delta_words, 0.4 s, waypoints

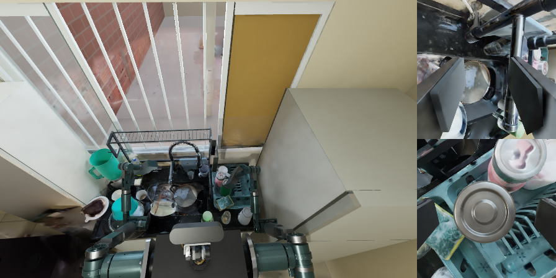R 154 1187 597, -33 92 20, 51 -1 86, 80. L -361 1103 651, 52 76 39, 80 -59 8, 34. Camera 1544, 1 76 65, 100 -1 0

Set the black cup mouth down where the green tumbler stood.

L left 141 down 80 near 29 tipnear 10 cw 2 tipleft 20 open 1
